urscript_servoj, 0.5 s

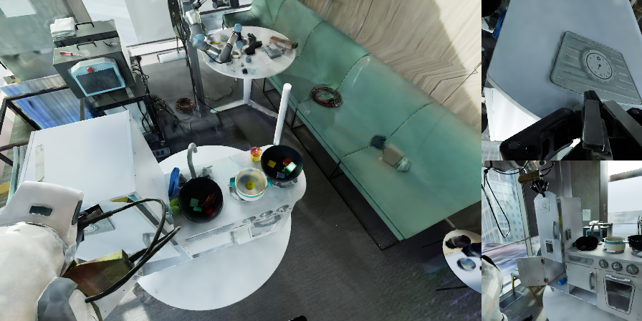R joints -35 -24 45 -93 21 115 -7, 547 236 849, 59 17 -79, -27 96 0, 1. Camera 298 -18 1284, 53 -19 -82, -33 -94 0
servoj([-0.6151, -0.4224, 0.7781, -1.6258, 0.3621, 2.0086, -0.1194])
rq_move(253)

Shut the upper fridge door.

servoj([-0.6758, -0.3576, 0.8478, -1.5534, 0.2870, 2.0099, -0.0550])
rq_move(254)
